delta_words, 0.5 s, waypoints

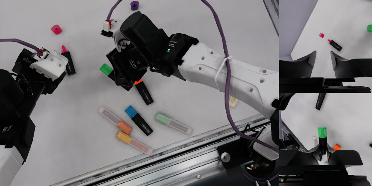R -53 659 135, -68 73 -4, 50 51 70, 26. L -256 621 170, 17 49 85, 77 47 -43, 56. Camera 734, 0 99 14, 100 0 0

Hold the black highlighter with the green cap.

R left 13 up 45 away 35 tipnear 18 cw 13 tipleft 19 close 17 L right 31 up 37 away 31 tipaway 23 cw 22 tipleft 10 open 1
